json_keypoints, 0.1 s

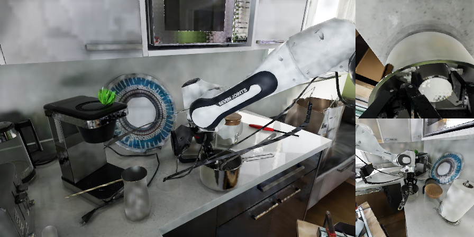R 509 -171 83, -22 -13 -97, 54 -84 -1, 49. Camera 321 526 559, 40 -84 -37, -90 -43 -1
{"arm": {"points": [535.2, -155.4, 199.2, 490.2, -142.4, 83.6, 526.9, -200.3, 83.1]}}

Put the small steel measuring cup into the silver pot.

{"arm": {"points": [535.5, -156.0, 200.3, 499.6, -157.7, 84.5, 518.1, -186.6, 84.3]}}
